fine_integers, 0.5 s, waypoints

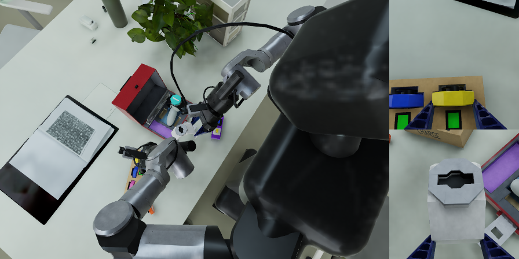R 286 7 116, 25 64 -73, 80 -56 -22, 48. L 413 220 62, 59 27 -76, 40 -91 0, 43. Camera 154 190 918, 15 -22 -96, -83 -56 0
28649,705,11622,-22881,-10665,-7307,4755,41255,21980,6229,-27569,-5797,-10143,4342

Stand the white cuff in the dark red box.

28644,716,11631,-22867,-10659,-7307,400,41098,22036,5251,-27560,-5919,-10069,0
